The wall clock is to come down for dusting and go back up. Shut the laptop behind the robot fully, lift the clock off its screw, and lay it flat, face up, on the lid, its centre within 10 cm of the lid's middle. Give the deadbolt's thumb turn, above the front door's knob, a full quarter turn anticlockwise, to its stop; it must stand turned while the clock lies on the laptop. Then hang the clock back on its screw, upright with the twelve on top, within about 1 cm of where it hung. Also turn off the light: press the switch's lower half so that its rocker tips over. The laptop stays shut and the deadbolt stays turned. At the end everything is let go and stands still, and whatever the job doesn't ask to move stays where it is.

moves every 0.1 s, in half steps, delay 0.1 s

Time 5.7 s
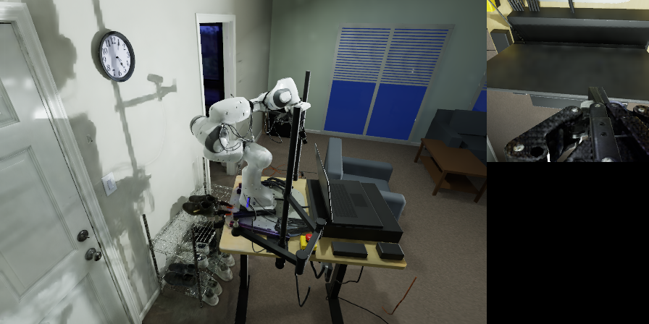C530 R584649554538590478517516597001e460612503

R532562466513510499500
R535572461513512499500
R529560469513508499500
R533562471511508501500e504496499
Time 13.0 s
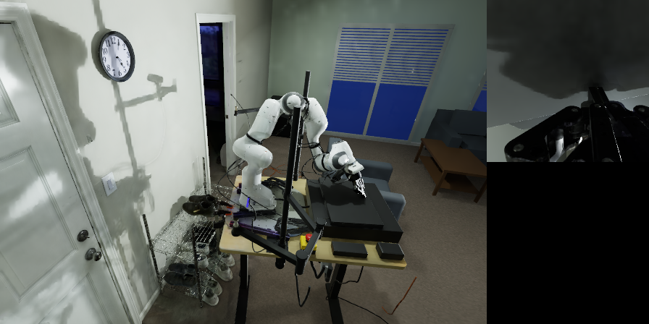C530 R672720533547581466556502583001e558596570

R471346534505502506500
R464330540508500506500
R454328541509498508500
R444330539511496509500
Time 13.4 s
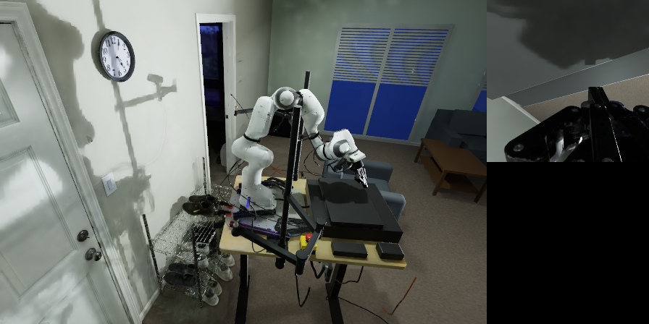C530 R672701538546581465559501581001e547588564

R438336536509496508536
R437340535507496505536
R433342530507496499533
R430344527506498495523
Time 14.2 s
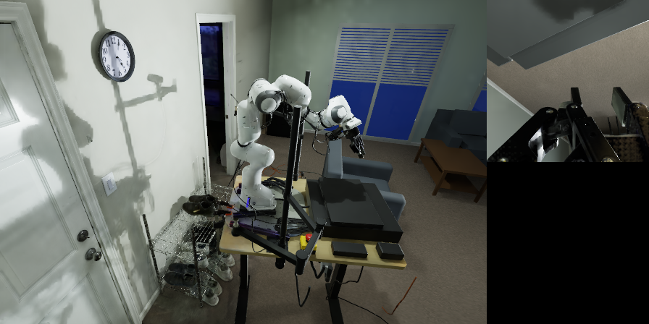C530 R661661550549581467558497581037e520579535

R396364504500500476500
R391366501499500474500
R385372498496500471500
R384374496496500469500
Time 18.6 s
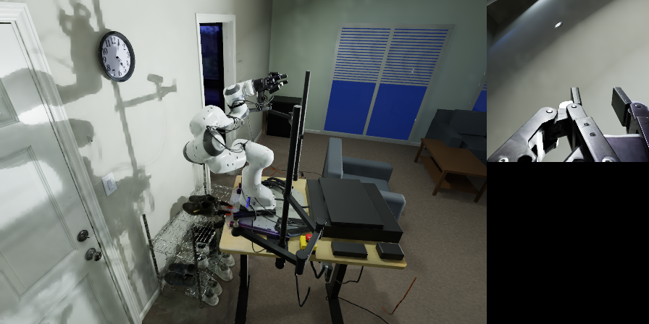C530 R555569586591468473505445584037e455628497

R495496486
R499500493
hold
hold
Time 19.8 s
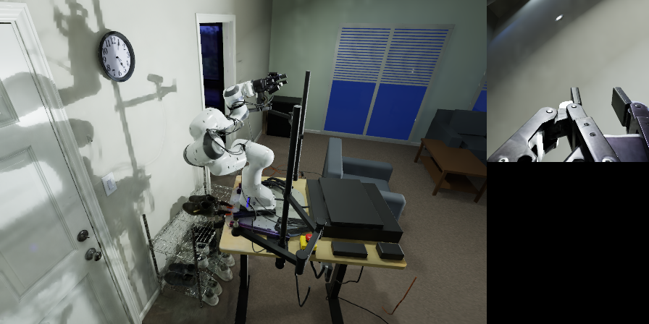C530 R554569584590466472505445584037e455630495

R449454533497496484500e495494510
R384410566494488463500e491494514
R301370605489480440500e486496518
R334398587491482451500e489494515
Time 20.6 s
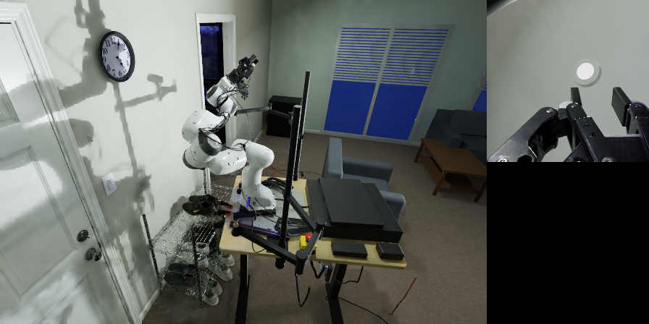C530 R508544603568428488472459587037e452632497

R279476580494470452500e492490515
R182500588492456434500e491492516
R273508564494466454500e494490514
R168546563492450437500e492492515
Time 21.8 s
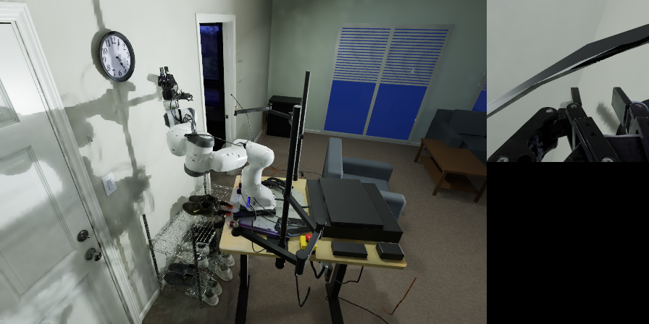C530 R381564616484402515419522554037e448637499

R303630432488454468500e498488507
R341614436487458474500e498486510
R377592452487466479500e497482511
R430558479489478488500e498482513
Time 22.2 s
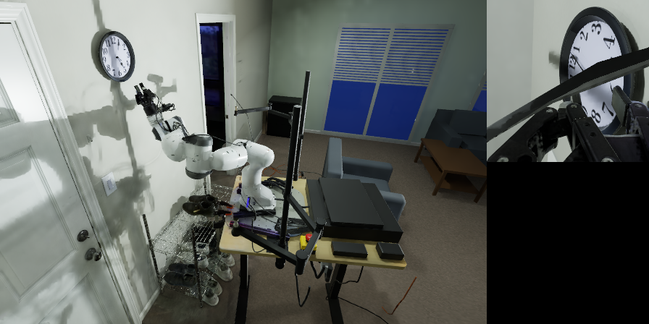C530 R349584602462408512415540535037e448638499

R473526503490486495500
R497510521492492500500
R504506526493494501500
R504508526493496501500
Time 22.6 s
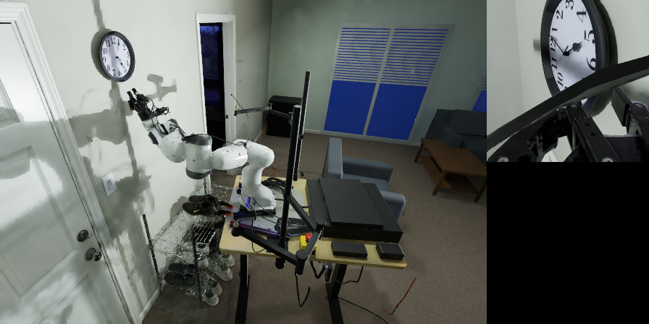C530 R342589598458410511415543530037e448638499

R503510524494496500500
R503510521
R503508516
R504506510
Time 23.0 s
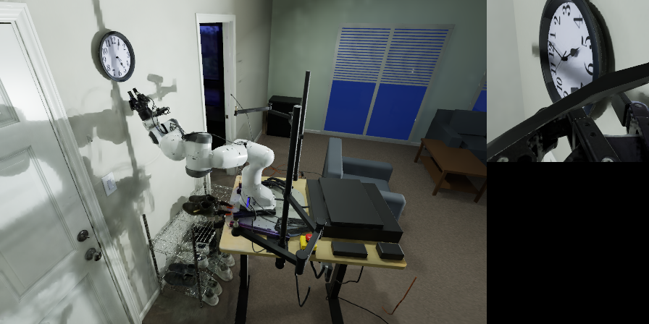C530 R342589600458410513414544527037e448636500

R503504503
hold
hold
hold
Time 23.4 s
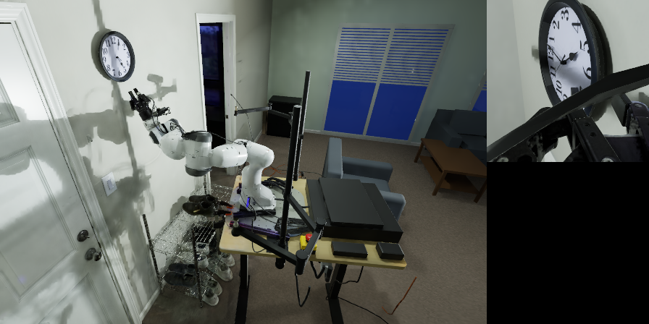C530 R343590601458410513414544527037e448635501

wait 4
R499500496
R499500496
R495494497
R489490499
R474474504
R461460511
R450446516
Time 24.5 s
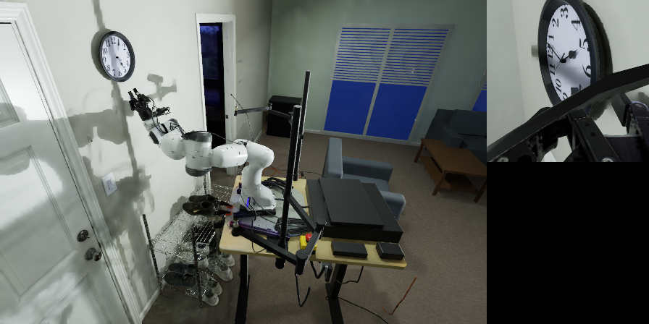C530 R342589600458410512414544526037e447635501

R440440526
R446438530
R452440527496506498500
R465444521496506498500
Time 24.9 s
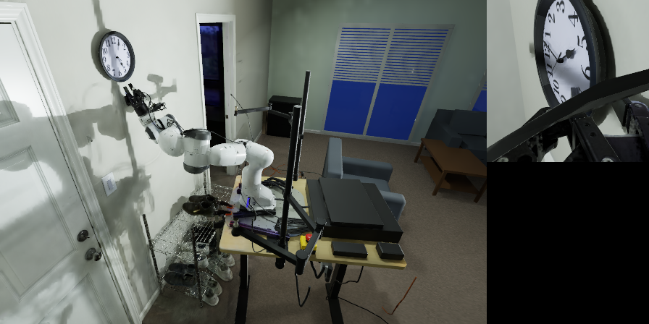C530 R336581602458410510413543525037e445634505

R472448517496506498500
R478452514496506498500
R481456514496506498500
R482466513497508497500
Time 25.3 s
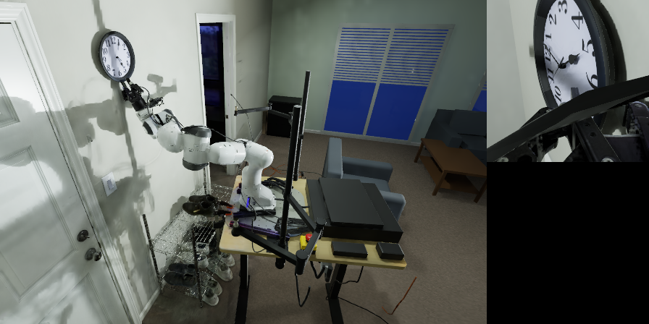C530 R335575602459410511413543525037e445631507

R482472513497508497500
R482482513497506497500
R482486513497506497500
R484488512497506497500
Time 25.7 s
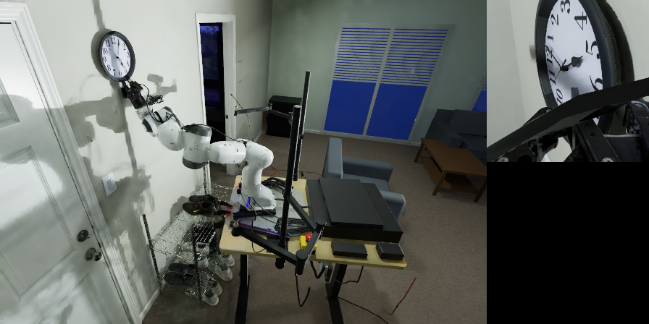C530 R334573602458410511413543525037e445630508

R484488512497506497500
R485488510496506498500
R485488510496506498500
R488488511
R493490507
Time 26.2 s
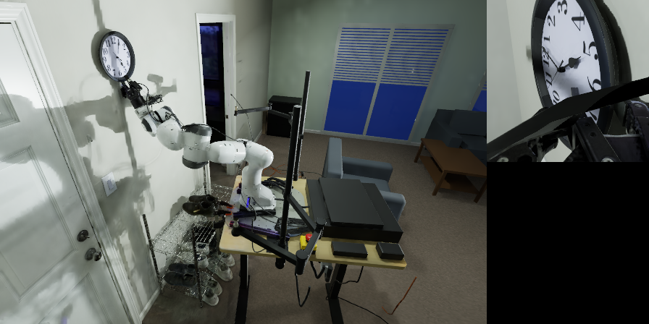C530 R333572603458410512414544527037e445630509

R495494507
R498502504
R500506500
R501508499
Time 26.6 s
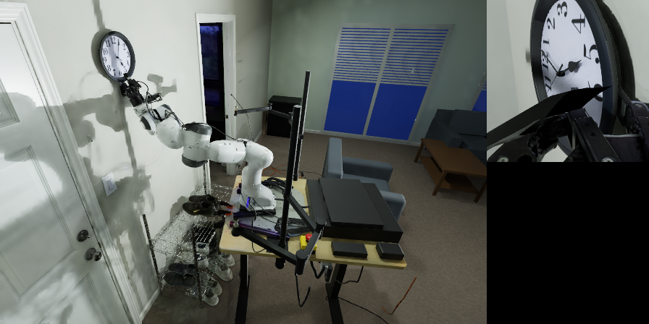C530 R332570604458410514414544527037e445629510

R500508497
R500508497
R501508499
R501506499
R503504497
R503502497
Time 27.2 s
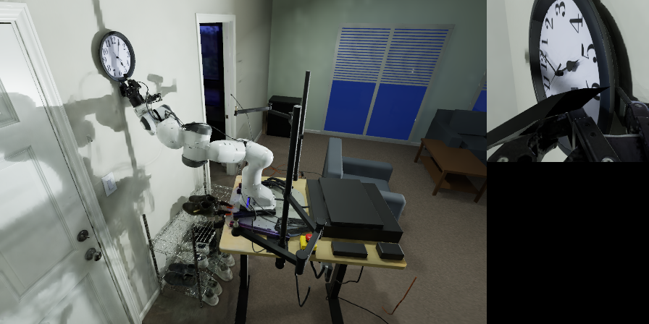C530 R332571604458410514415544527037e445629510

R503502497
R503502497501500501463
R503502497501500501463
R504502499501500501467
R504500499501500501473
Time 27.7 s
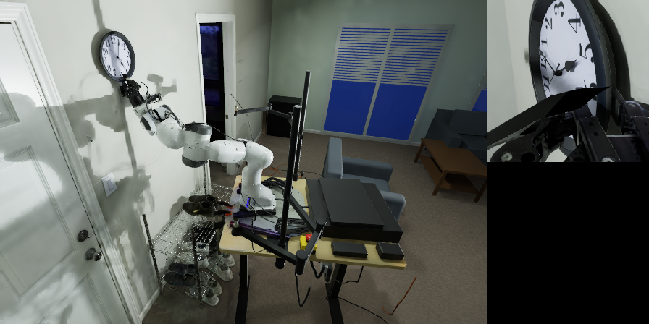C530 R332571604458410514415544527027e445629510

R504502499501500501473
R504502499501500501473
R504502499
R503502497
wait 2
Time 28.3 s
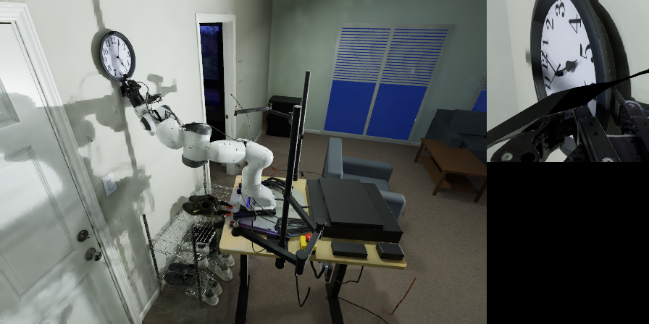C530 R332571604458410514414544527027e445629509

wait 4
R499498499
R499494499
R499488499
R499480499
R499476499
R499474499
R499474499
R499474499
R499474499
R499474499
R497476500
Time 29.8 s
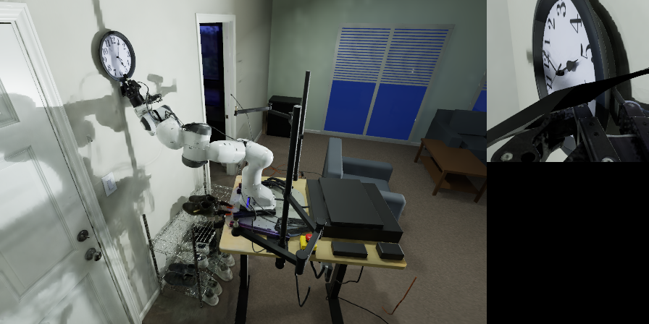C530 R333571604459410513414543527026e445629509

R496480501
R494488503
R493494504
R493498504
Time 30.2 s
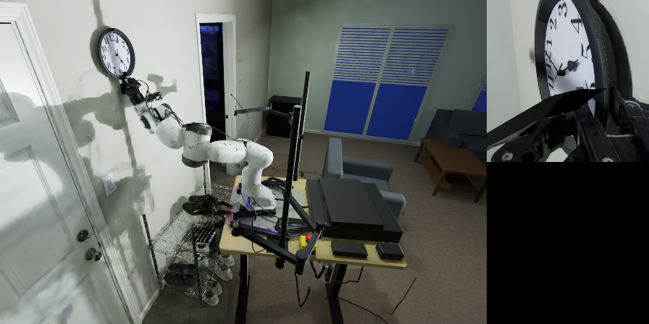C530 R333568603459410513414543528026e445629509

R494502505
R494502505
R494502505
R494502505
R494502505
R496504504
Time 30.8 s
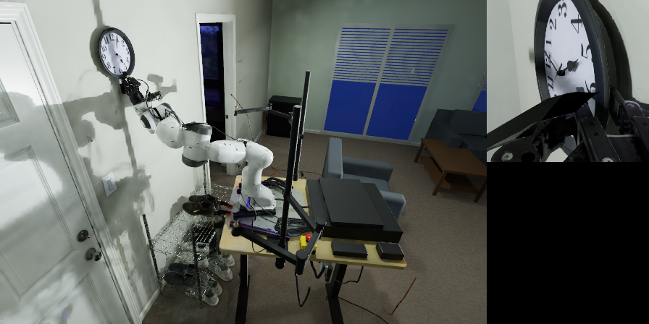C530 R333567603459410513414543528026e445628509

R496504504
R496504504
R496504504
R497504503
R498504504
R500504503
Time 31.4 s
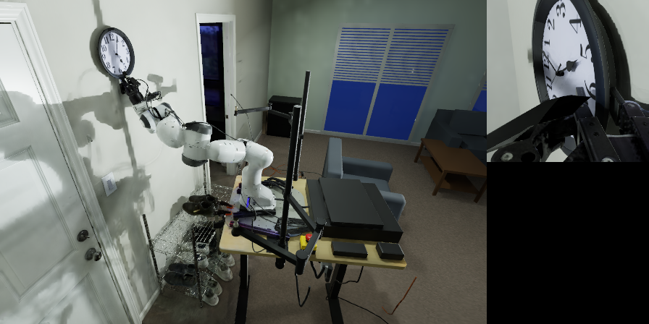C530 R332567603458410513414544527026e445628510

R500504503
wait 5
R504500499
R507498496
R512498495501500504490
R519496494503500506490
R527496492505500512490
R538494488506500519490
R548492484509500525490
R559486479511500530490
R572480476512502532490
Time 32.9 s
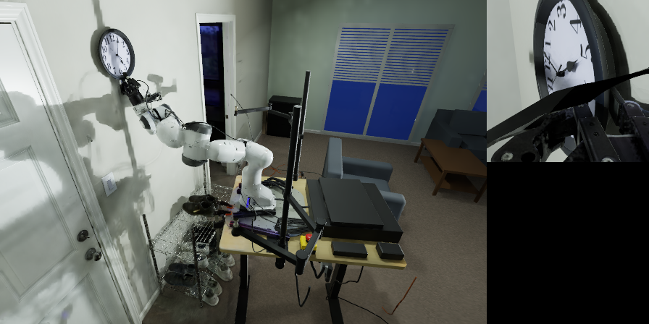C530 R334569604462408513412540526025e445628510

R581478473514504531490
R593474476513510526490
R606470478513516521490
R620462481510526515490
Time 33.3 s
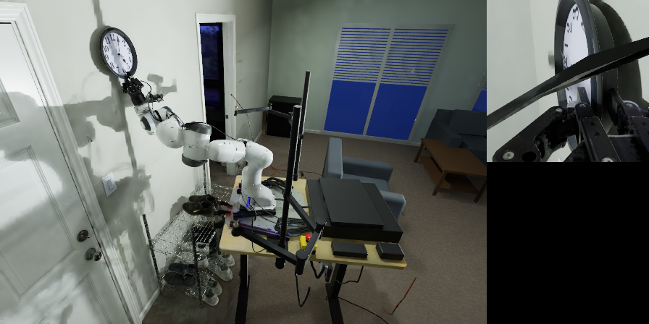C530 R340567604469405511410533528023e445628509

R631452485511532512490
R619454483508528512490
R618454491507532510490
R615452499505536509490
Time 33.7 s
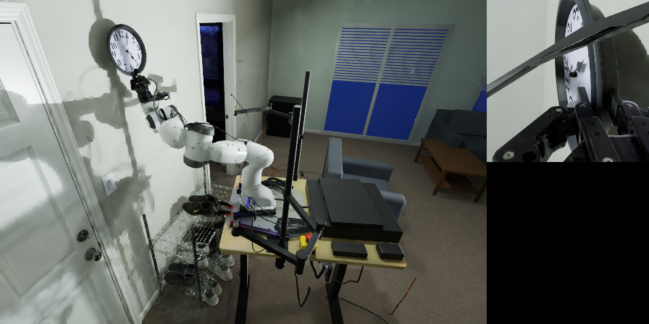C530 R352562605472405513413531539023e449627505

R613450504504536507490
R619446507504538507490
R622442504505540506490
R619444501505540506490
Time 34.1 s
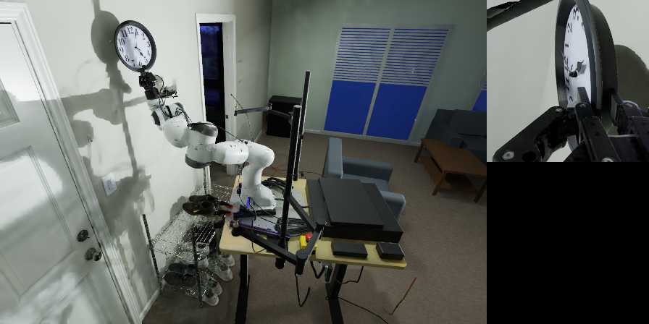C530 R363558609474405518422531554023e452625501

R621442497504540504490
R622442496505540503490
R619442493505538503490
R624442491505538503490
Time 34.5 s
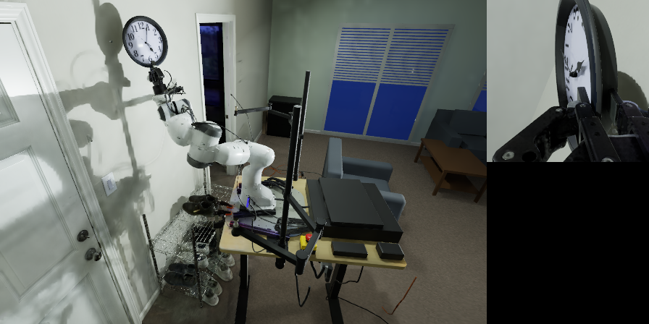C530 R374553613476406523432533565023e456624498

R625440490507538505490
R624440486507538505490
R626440482507538505490
R627440477507538505490
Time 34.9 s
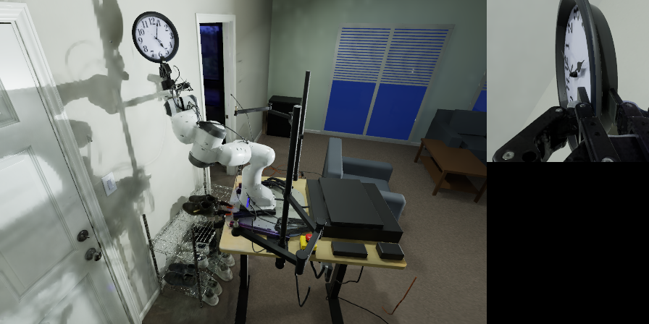C530 R387548618480406528445535576023e459622495

R629440473507538505490
R632440471508538503490
R632440468508538503490
R634440464508538503490
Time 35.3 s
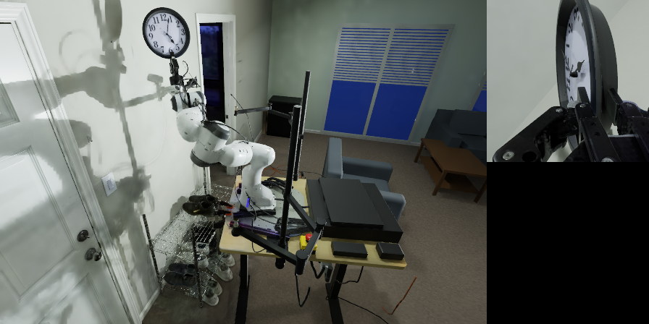C530 R400543622484407534460538584023e463621493

R604450458510526505490
R606450454510526505490
R608450452510528505490
R616448453510530505490
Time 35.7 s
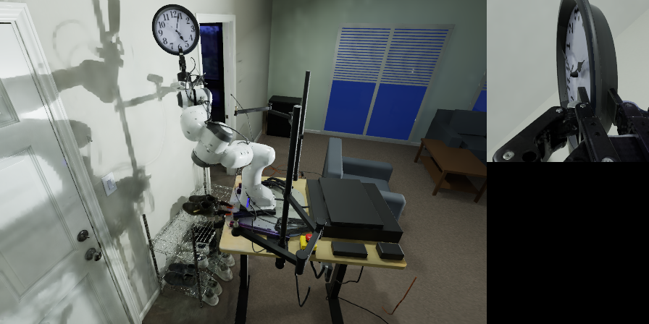C530 R412540624487408538473540588023e465621491

R603450451511524506490
R596454449511522506490
R588456448511520506490
R582458445509518508490
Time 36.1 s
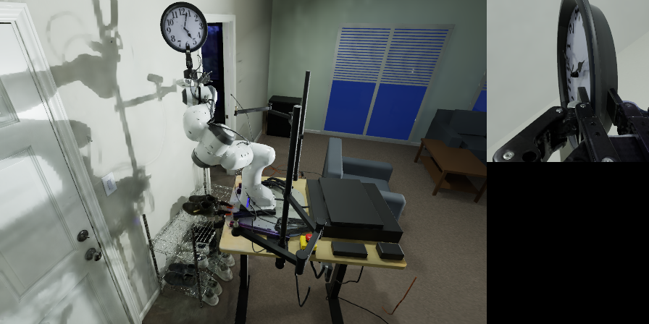C530 R422536625491409540485541590023e466622490

R577460445509514508490
R571462445511512506490
R564464443511510506490
R563464444512510508490
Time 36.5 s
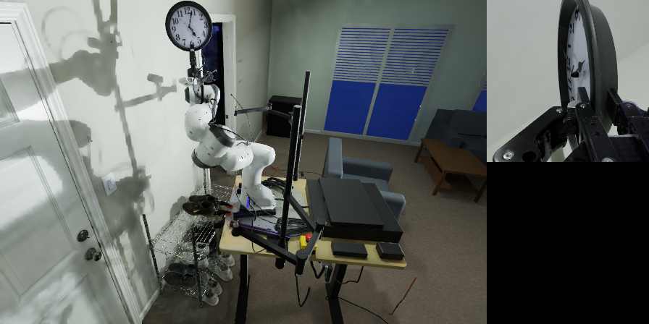C530 R428535626493409542492542590022e466622489

R560464444512508508490
R557464444512508508490
R557464444512508508490
R551466443512506508490
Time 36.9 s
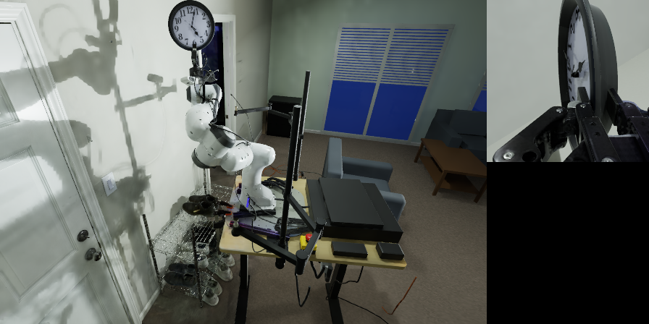C530 R431534626494409542495542590022e467622489

R546468443512504508490
R541468444512502508490
R540468443512502508490
R540468443512500508490
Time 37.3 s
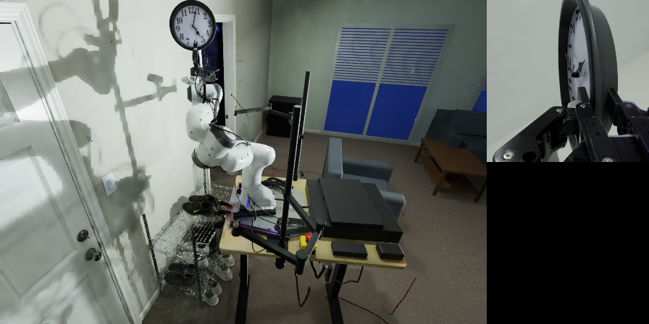C530 R432534626495410542496543590022e467623489

R539468441512500508490
R534474448512500508490
R522486462508500506490
R511496479505500503490
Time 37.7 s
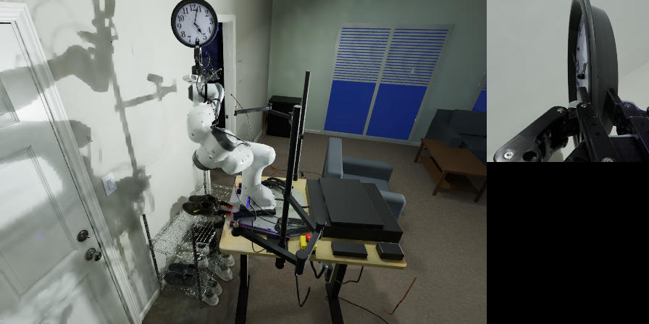C530 R436530620497408539496539592021e468625487

R505500493
R503502503
R501500507
R501500507
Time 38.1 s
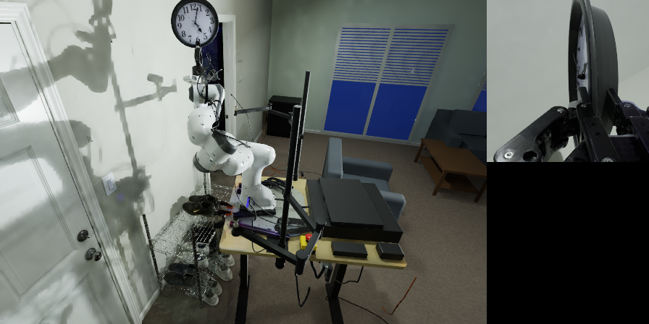C530 R437530618497407537496538593021e469626485

R498500507
R497500508
R497500508
R497498508
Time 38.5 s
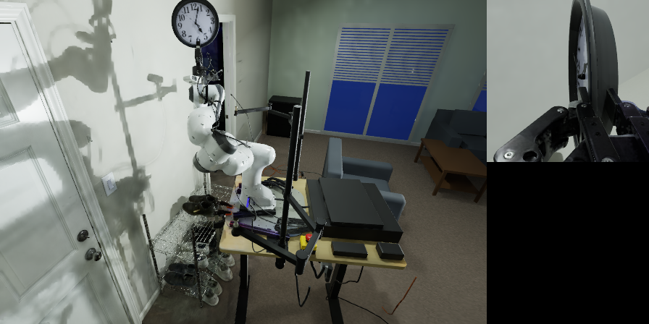C530 R437530618498407537496537593021e468626485

R500498508
R498496507
R498496504
R496496501
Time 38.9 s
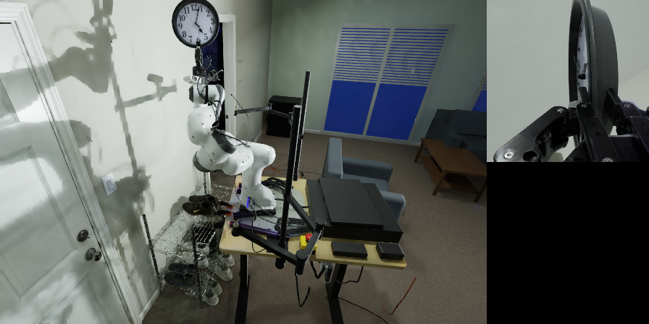C530 R438530619498407537496537593021e468626486

R494496500
R496496498
hold
hold
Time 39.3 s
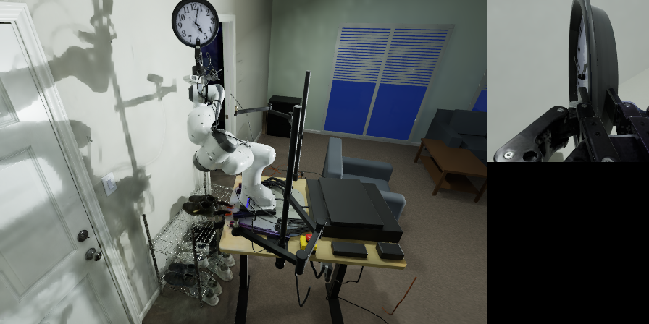C530 R437530619498407537495537593021e468626486

hold
R531494502497510500490
R559488503496518501490
R586482503493528501490
R574486501492524500490
R577490496493526498490
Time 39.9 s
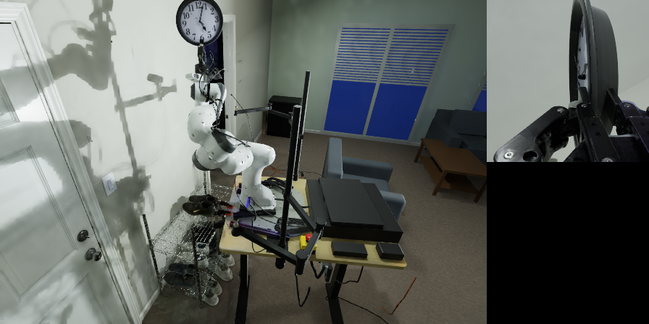C530 R446527620503408538502538592021e468625487

R580492490492528497490
R590492489490532495490
R570496488492526494490
R572496484492526494490
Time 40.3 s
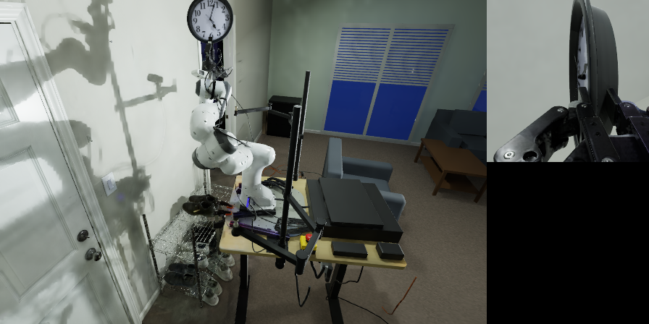C530 R456525621509409540510541591021e468625486

R575496482491528492490
R587496481491530492490
R566498481492524494490
R571500480492524494490
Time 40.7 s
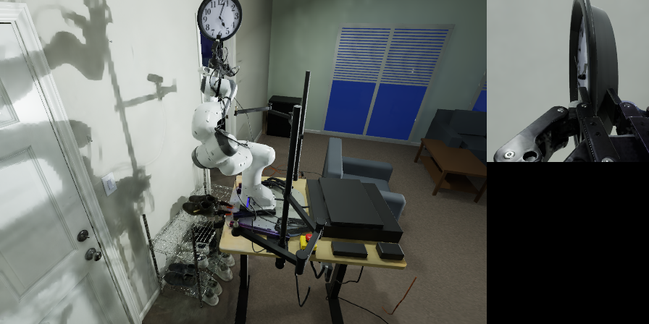C530 R469522620515410541521544587021e468625486

R573502480489526494490
R586500479489530494490
R568504480490524495490
R569504478490524495490
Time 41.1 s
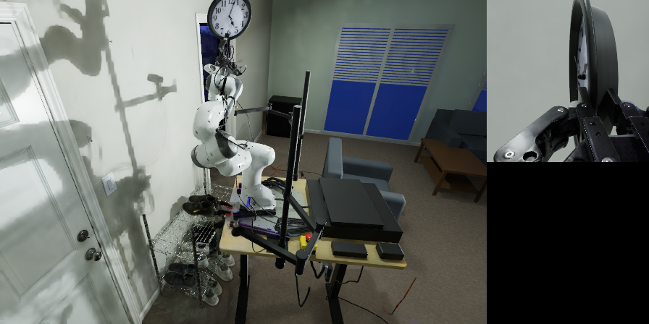C530 R479521619519411542529546584021e467626486

R572506479489526497490e503518489
R585506475488530495490e502516490
R565508480490522495490
R569510478489522497490
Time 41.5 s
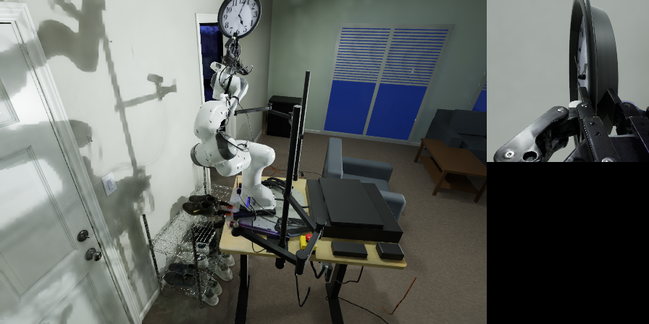C530 R491520618525413542538549579021e467626487

R572510479489524497490
R583510476487528498490
R564510478489522497490
R565512477487520498490
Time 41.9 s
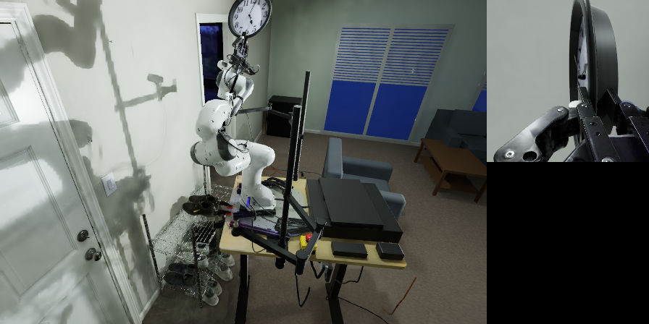C530 R504519615532415541546552572021e467625487

R568514474487522498490
R579516472486524499490
R561516475489520499490
R562518477489520499490
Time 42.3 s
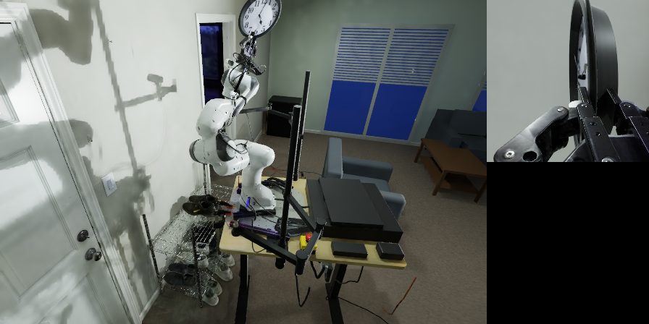C530 R514519613537417540551555566021e465625488

R567520475489522499490
R578522473486524499490
R559520476489518499490
R562522477487518501490
